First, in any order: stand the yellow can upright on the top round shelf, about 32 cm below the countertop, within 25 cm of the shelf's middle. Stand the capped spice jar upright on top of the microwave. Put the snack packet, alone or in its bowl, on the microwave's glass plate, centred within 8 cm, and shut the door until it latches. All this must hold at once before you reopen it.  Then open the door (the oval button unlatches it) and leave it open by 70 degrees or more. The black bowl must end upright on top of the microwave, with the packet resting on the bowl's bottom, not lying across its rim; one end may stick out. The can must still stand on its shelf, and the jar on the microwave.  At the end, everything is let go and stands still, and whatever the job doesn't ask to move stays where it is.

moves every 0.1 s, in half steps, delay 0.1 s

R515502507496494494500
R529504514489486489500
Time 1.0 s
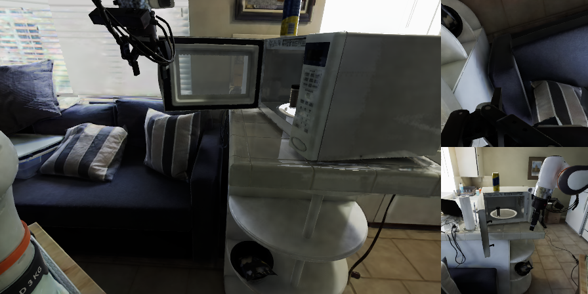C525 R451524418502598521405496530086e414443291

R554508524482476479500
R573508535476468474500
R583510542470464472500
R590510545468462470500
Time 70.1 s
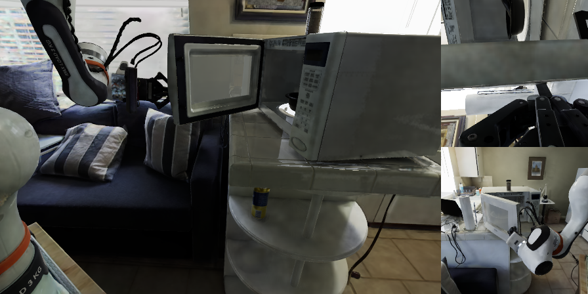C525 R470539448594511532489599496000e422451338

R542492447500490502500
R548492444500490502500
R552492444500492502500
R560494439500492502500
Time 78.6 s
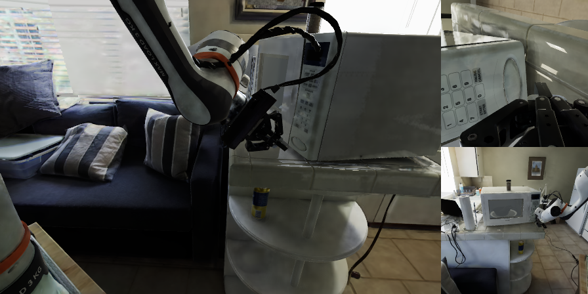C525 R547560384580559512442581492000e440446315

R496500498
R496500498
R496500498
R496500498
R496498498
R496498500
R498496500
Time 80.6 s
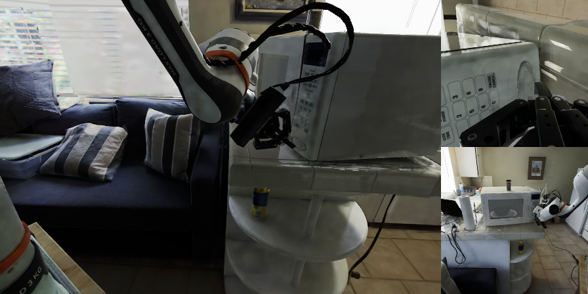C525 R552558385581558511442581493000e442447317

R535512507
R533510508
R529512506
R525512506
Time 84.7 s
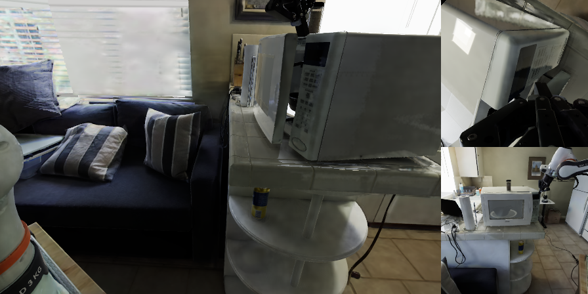C525 R545487383545586524427551455000e429444288

R490410557482454531500
R506454582482454525500
R517488597482454521500
R519512593483462517500
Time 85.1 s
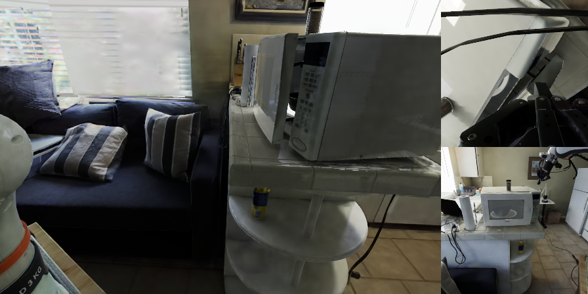C525 R546473388532590529433543439000e434444297

R521530589483464513500
R518536581485466513500
R511538569487470513500
R508534552489476513500
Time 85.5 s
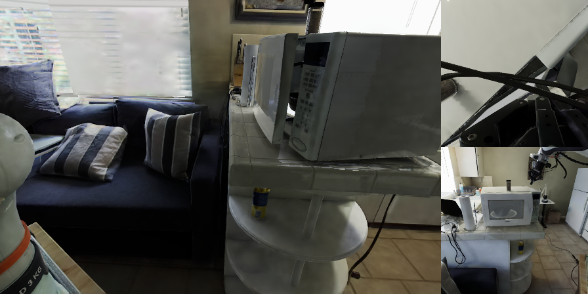C525 R552476402524593528444537426000e440446316

R500538532493484513500
R491538517495488512500
R480538507497492512500
R474534502499494514500
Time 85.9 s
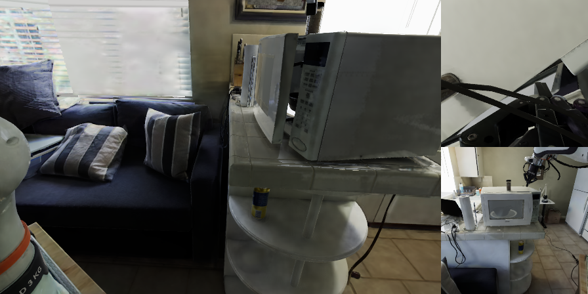C525 R557480408523594526451534420000e444450327

R472530500501496514500
R472530500501496514500
R472532500501496514500
R472534502503496514500
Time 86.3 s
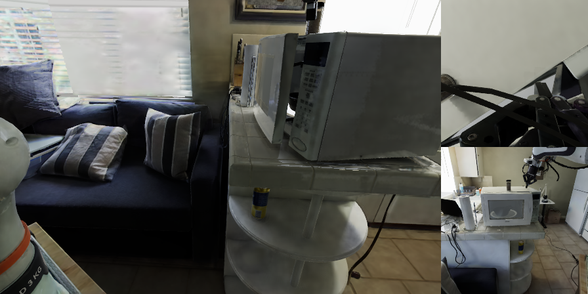C525 R557483409522594525452533419000e445450328

R472532502503496514500
R472528500503496514500
R470524500505498514500
R470520500505498512500
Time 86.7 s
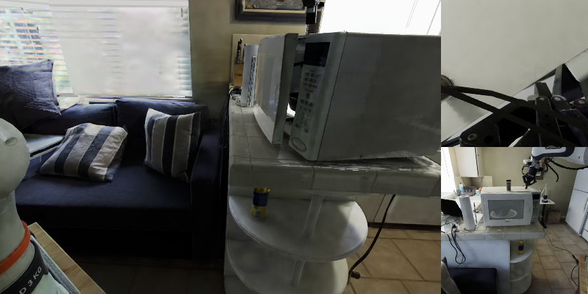C525 R557485409521595525453532418000e445451329

R468518500505498512500
R468518500505498512500
R470516498505498512500
R474510498503498510500
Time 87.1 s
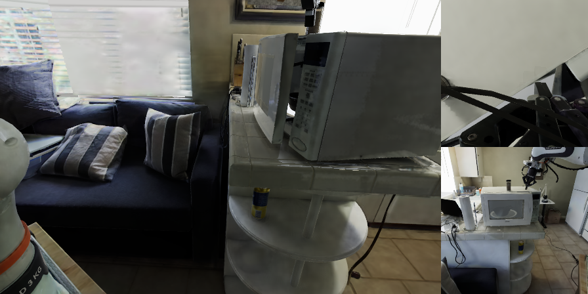C525 R557486409519595525452532418000e445451329

R478502496502498506500
R484498495
R490496495
R496498496
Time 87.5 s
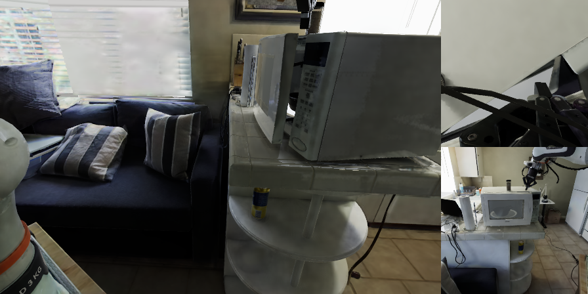C525 R554487409516595528452532418000e444450327

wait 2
R504504500
R504502500
R504502500
R504500500
R504500500
R506500500
R506500498
R506500498
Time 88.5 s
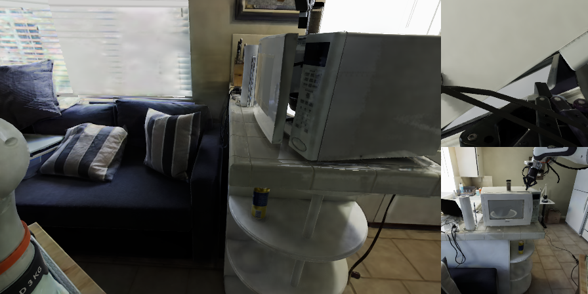C525 R553487409515595527452531418000e444450327

R504498500
R504498500
R504498500
R504496502
R502506502
R502514500
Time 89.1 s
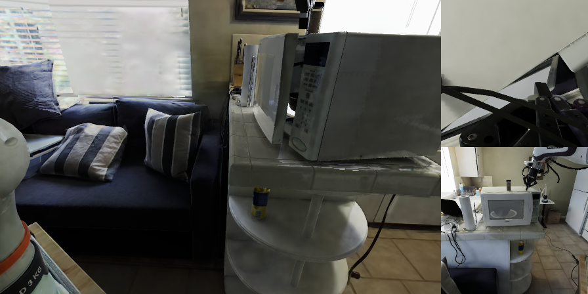C525 R553487409516595527452531418000e444450327

R502528500
R502540500
R502544500
R500544502
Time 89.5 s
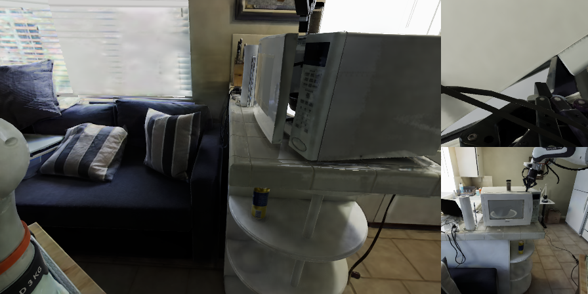C525 R554491409515596525452529418000e444450327

R492536503
R482528501
R468518500
R456510499506500500500
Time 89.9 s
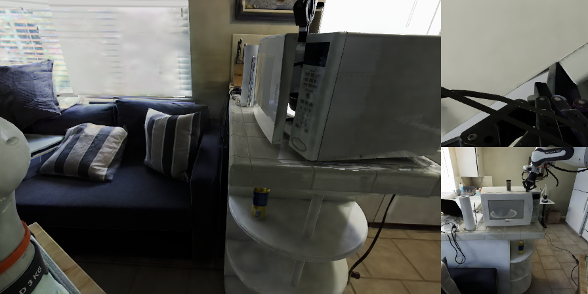C525 R554495409516596524452529417000e444450327

R432504499508500501500
R410504499508500501500
R390506502508500503500
R378506505510500503500
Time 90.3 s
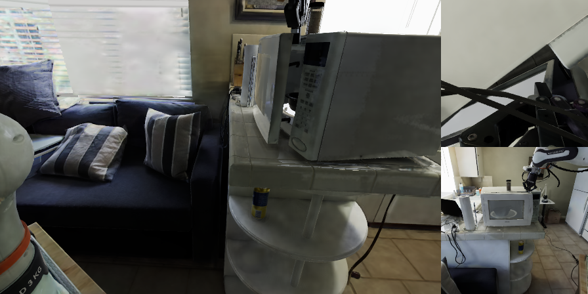C525 R546496409517596522451528417000e440447321

R376508505510500503500
R376508509510498503500
R376510511510498501500
R381510513510498501500
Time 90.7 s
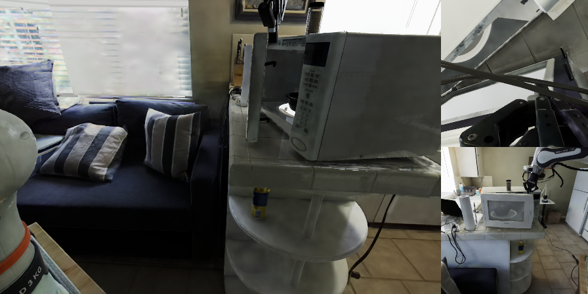C525 R534496410516596522451528417000e436444312

R381510517512500499500
R383510521514502499500
R385510521514504499500
R388510524516506497500
